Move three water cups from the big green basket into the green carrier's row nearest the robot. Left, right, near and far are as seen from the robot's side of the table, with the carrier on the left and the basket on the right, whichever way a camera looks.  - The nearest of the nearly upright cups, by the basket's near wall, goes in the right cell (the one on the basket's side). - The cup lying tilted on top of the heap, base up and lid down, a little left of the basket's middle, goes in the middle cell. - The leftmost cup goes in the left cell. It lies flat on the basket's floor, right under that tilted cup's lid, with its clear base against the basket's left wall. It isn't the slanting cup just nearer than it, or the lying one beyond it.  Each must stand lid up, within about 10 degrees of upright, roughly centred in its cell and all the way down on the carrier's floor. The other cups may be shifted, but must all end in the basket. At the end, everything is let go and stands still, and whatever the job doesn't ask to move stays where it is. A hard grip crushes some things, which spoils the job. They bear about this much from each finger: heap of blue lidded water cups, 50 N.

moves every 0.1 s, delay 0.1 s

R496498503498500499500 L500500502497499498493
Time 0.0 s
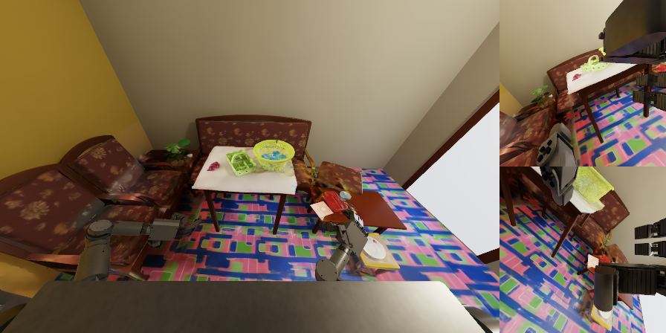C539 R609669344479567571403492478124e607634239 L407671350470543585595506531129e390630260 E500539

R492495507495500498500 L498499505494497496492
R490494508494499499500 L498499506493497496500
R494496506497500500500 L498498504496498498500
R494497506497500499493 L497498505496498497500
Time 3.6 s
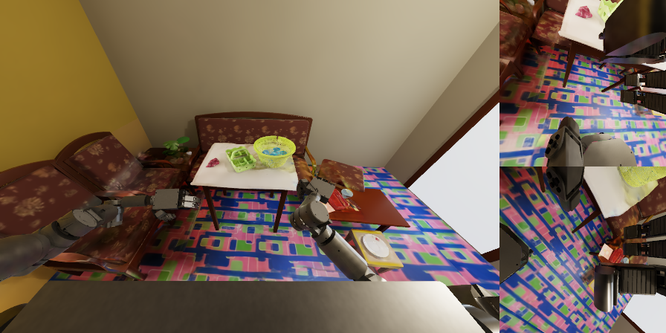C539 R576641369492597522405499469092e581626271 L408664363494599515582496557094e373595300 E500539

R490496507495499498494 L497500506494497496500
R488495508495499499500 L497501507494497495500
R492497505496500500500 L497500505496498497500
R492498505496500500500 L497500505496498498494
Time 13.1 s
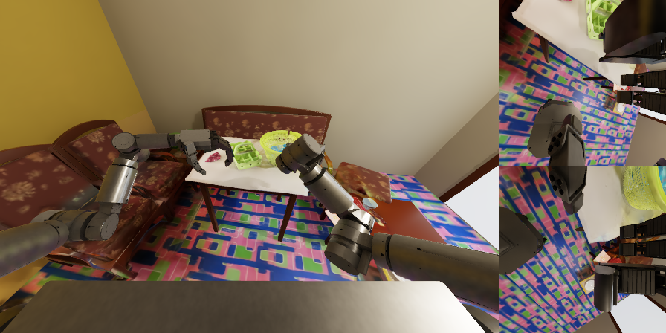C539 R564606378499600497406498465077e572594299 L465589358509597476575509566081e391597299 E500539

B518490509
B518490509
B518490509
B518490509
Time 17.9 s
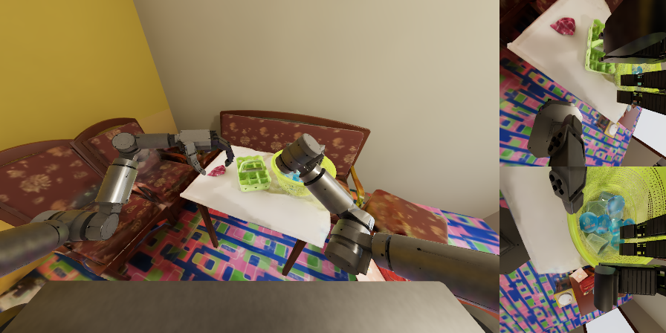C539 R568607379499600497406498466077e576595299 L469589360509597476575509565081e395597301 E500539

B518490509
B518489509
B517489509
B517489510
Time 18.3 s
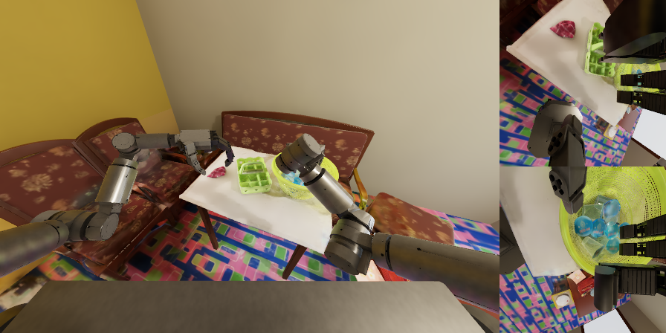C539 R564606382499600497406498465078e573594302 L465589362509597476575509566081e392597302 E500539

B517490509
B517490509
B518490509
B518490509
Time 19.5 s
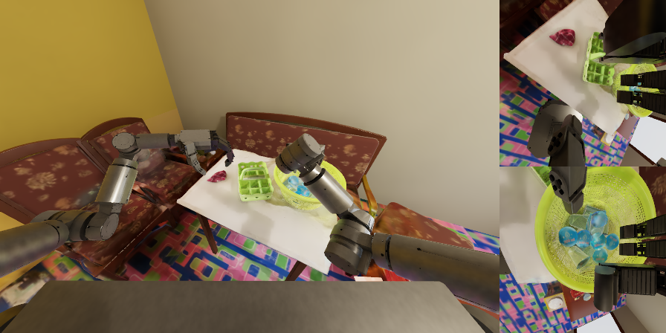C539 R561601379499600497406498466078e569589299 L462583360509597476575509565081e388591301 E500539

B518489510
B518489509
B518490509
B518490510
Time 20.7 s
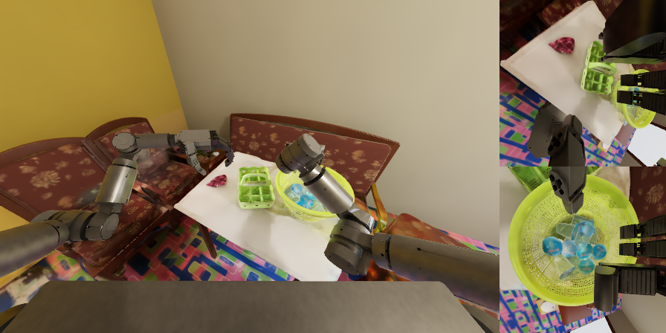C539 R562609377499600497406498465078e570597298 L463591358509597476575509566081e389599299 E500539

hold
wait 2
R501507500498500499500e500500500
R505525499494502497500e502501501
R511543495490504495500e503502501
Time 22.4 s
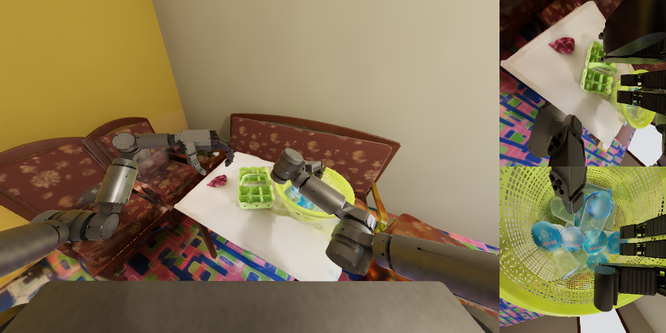C539 R569632373509597478404503474075e572597298 L463591358509597476575509566081e389599299 E500539

R501510499
R500509500499502501496
R501513500499503501500
R501509500
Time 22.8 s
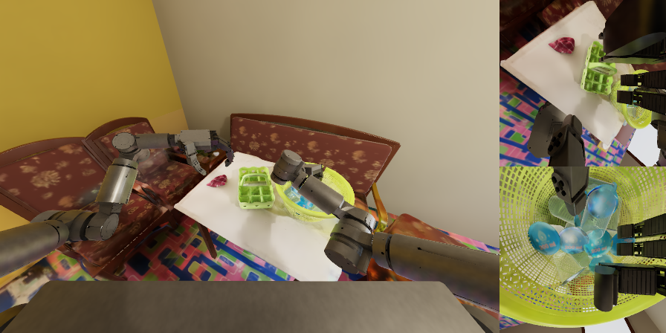C539 R570637373506597476403500477065e571597298 L463591358509597476575509566081e389599299 E500539

R500509500499502501500
R500511500
R500511500
R500510500e501497503
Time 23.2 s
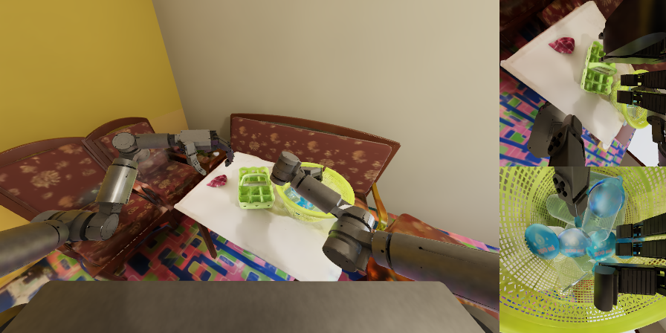C539 R571641373504597475402499479063e570595298 L463591358509597476575509566081e389599299 E500539

R500509500e501496503
R501509500
R500505500500500500462
R500502500500500500462
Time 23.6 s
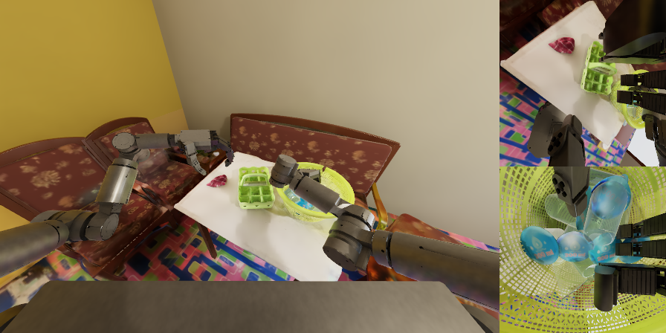C539 R570644373504597476402499479049e570595298 L463591358509597476575509566081e389599299 E500539

hold
hold
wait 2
R500494500 L502498498499501499500
R499488500 L504496495
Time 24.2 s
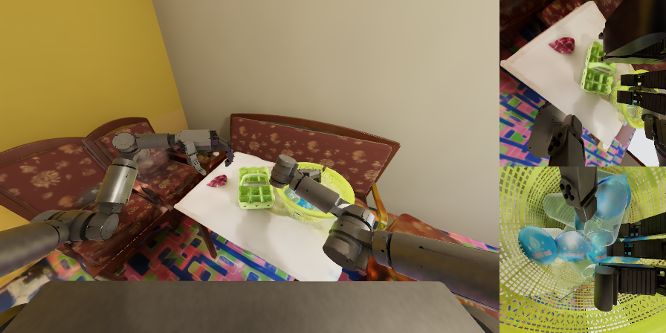C539 R570645373504597476402499479033e570595298 L463591358509597476575509566081e389599299 E500539

R499490500 L504497495
R499490500 L505496495499501499500
R499487500500499498500 L505495494499501498500
R499486500 L506495493499501498500
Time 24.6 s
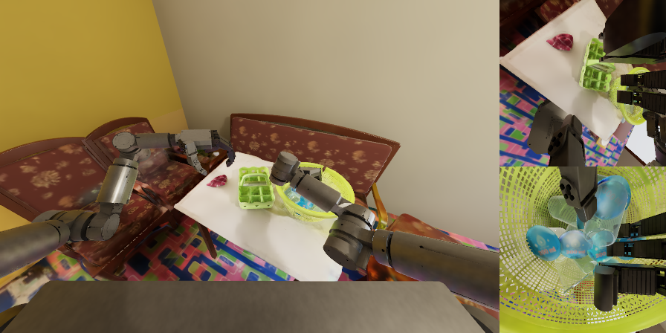C539 R570641372504597475402499479033e570594299 L465590355510596474576509564081e390600299 E500539

R499487500500499498500 L506495492498501498500
R499489500 L505495494
R498488500500499498500 L505495494499501498500
R498487501501499497500 L506495493
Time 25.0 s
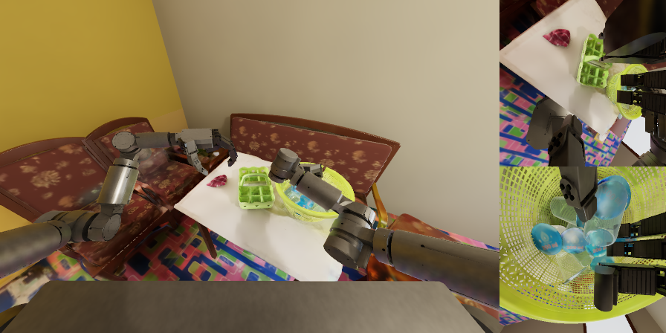C539 R569635372507596475403502478033e570593299 L467587352512595472577509563081e391600298 E500539

R498486501501498496500 L506495493499502498500
R498486500500498496500e501491505 L506495493
R498486500500499497500e501490505 L506494493498501498500
R498486500500499497500 L506494493
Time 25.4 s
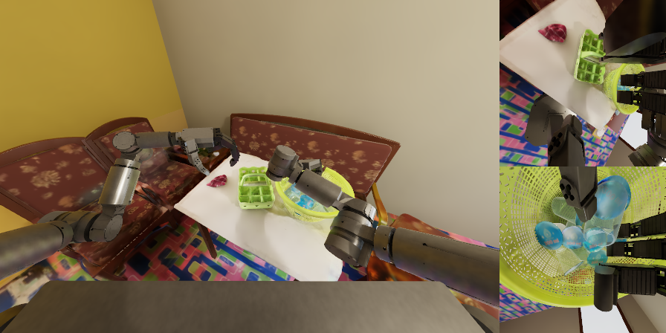C539 R568629373513596476403507475033e569590300 L469585350514594470578508562081e392600298 E500539

R498486500500498497500 L506495493499501498500
R499492500 L503497496
R498492500501499498500 L503497496499501499500
R498489500500498496500 L505495493499501499500
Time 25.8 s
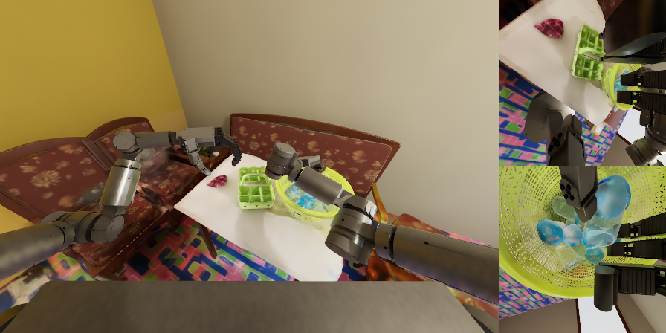C539 R568625373517596476404510473033e569588301 L471583347516593468579507561081e393601298 E500539

R497486500500498495500 L506494492499501498500
R497486500501498495500 L506494493498501498500
R496486500501498495500 L506495493498501498500
R497488500500498496500 L506496494
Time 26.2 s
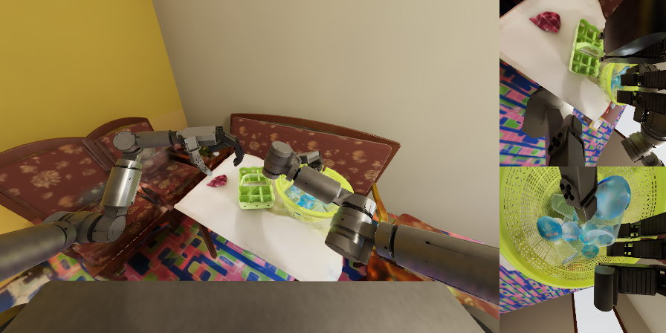C539 R567619373524594477406517471033e568586301 L474580344518592466580506559081e394601298 E500539

R496488500500497494500e499494502 L506495494499501498500
R495488500500496492500 L506494493499502498500
R495487500501495491500 L506495493499501498500
R496490500501496493500 L505496494
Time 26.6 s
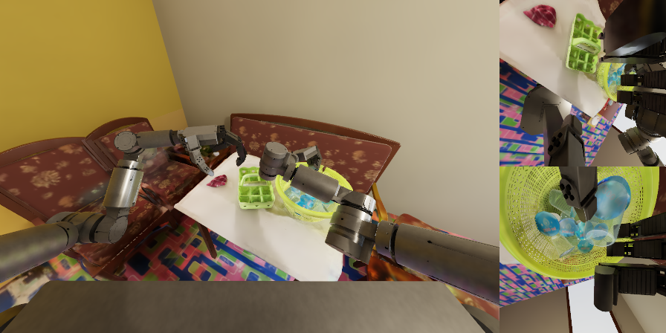C539 R565613373535591479410527466033e567584302 L476578341520591464581505558081e395601298 E500539

R496491500500496493500 L504496495499501499505
R495490500500496491500 L504496494498501498505
R494491500501496491500 L505496494
R495492500501496493500 L504496495499501499500
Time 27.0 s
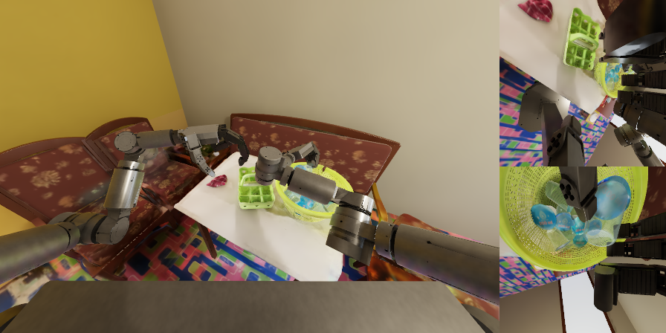C539 R563609373546587482416537461033e566584301 L478576339522590462582504557084e396602298 E500539

R496493501500497494500e497510495 L503496496
R496493500500497494500e496512494 L504497496499501499500
R496494500501497494500 L504497496
R497494500501497495500 L503497496500501499500
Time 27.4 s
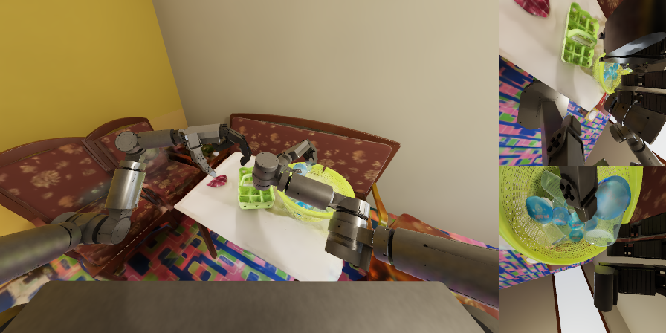C539 R562606373556582484422545457033e564587300 L480574337522589460583504556084e397602298 E500539

R497495500500497495500 L502498497
R496496500500498496500 L502498497499500499500
R498497500500499497500e497510495 L502499498
R499496500500498497500e498512494 L502499498
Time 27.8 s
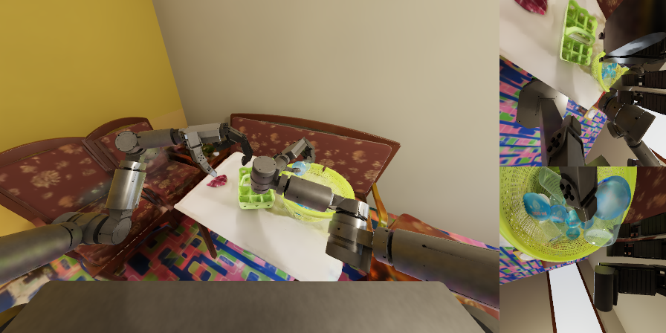C539 R560603373562578487427551455033e564588299 L481573336523589460583503555084e398602298 E500539

R498497500501498497500 L502499498
R498497500501499497500 L501499498500501499500
R498497500500499497500 L501499498
R499498500 L502499498
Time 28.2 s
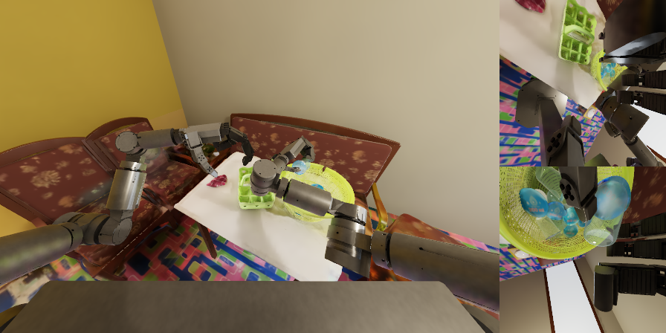C539 R559602373565575489430554453033e564591298 L482572335524588460584503555084e398602297 E500539

R499498500500499498500e498510495 L501499499
R499498500e498511493 L501499499
R498498500501499498500 L501499499499500499500
R498499500500498498500 L501500499
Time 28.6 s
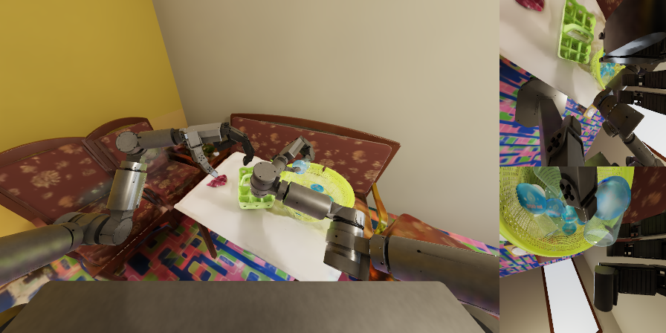C539 R559601373568573489432556452033e563593296 L482572334524588459584502554084e399602297 E500539

R499498500 L501500499
R499498500500499498500 L501499499
R499498500 L501499499
R499498500500499498500e497507495 L501499499
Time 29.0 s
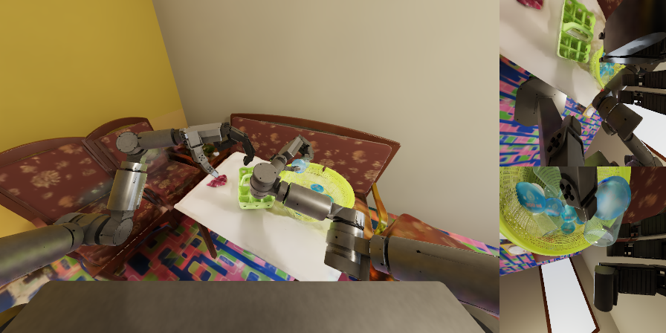C539 R558600373569572491434557451033e563594296 L482572334525588459584502554084e399603297 E500539

R499498500e497508494 L501499498
R499499500500499498500 L501500498
R499499500 L501500499499501500500
hold
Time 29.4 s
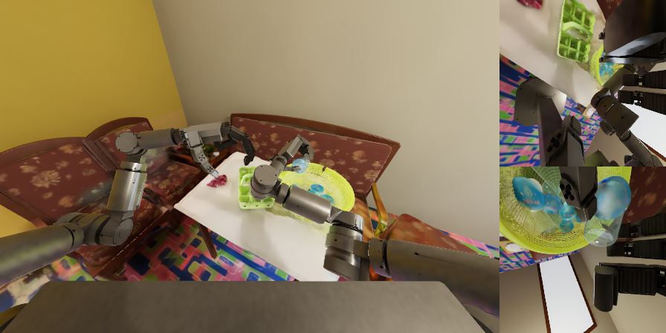C539 R558600373572569491437559450033e563596295 L483571333525588458584502554084e399603297 E500539

hold
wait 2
Re500501500
R499499501500499498500e500502499
R499498502499498495500e501505498
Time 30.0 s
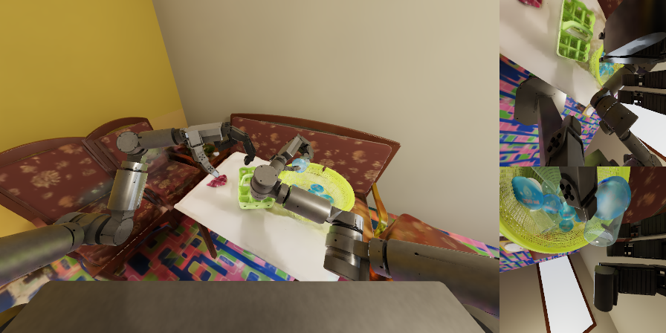C539 R558599373572569492437560450033e563596295 L483571333525587458584502554084e399602297 E500539

R500497503498497493500e502508497
R499496504498496492500e502510496
R499494504498496490500e502511495
R499493505498496488500e503512494
